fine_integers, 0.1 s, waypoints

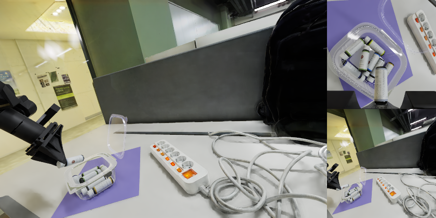R 327 203 139, 50 -24 -83, 28 -86 42, 18. Camera 148 -328 329, 81 54 -23, 50 -84 -22
32739,20284,13904,26514,5503,6457,1834

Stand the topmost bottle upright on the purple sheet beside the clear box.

32912,22341,15329,25776,8230,6018,0
